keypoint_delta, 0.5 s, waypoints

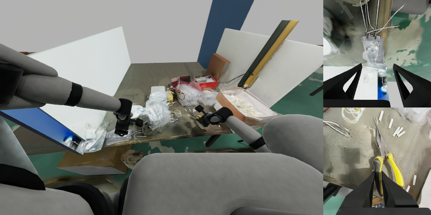R 296 575 408, -9 90 44, 84 -17 52, 18. L -248 499 296, -34 94 -4, 10 0 -99, 79. Base. Camera 629, -1 72 70, 100 1 0

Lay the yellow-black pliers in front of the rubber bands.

R482498492489496494451502485 L500500500500500495499500504
